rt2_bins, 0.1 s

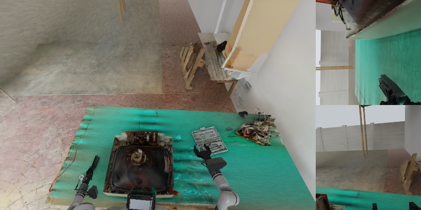R 423 -321 361, 92 27 -28, 27 -96 -3, 62. L 341 445 54, 94 3 -34, -34 -1 -94, 22. Camera -59 -62 1310, 65 3 -76, 6 -100 2

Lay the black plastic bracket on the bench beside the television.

0 128 128 128 128 128 128 0 128 128 127 128 128 128 255
